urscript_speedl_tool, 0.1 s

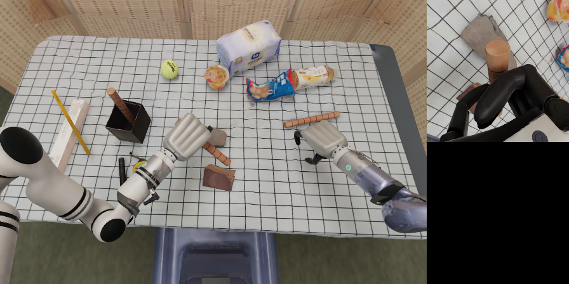R 270 653 224, -25 96 -10, -36 0 93, 45, tips -9 87 126, -20 126 145, -22 77 84, -37 81 73, -51 82 59. L -46 598 242, 22 93 28, 66 -36 66, 22, tips -4 93 120, 16 114 145, 16 79 82, 31 83 70, 47 86 60. Camera 739, -1 93 36, 100 1 0

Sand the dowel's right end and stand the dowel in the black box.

speedl(in_tool([0.000, 0.000, 0.000, 0.00, 0.00, 0.00]), a=5) # right
rq_move(129) # right
set_thumb([0.000, 0.000, 0.000]) # right
set_index([0.000, 0.000, 0.000]) # right
set_middle([0.000, 0.000, 0.000]) # right
set_ring([0.000, 0.000, 0.000]) # right
set_little([0.000, 0.000, 0.000]) # right
speedl(in_tool([-0.041, -0.011, -0.026, -0.05, 0.42, 0.57]), a=5) # left
rq_move(255) # left
set_thumb([0.000, 0.000, 0.000]) # left
set_index([0.000, 0.000, 0.000]) # left
set_middle([0.000, 0.000, 0.000]) # left
set_ring([0.000, 0.000, 0.000]) # left
set_little([0.000, 0.000, 0.000]) # left
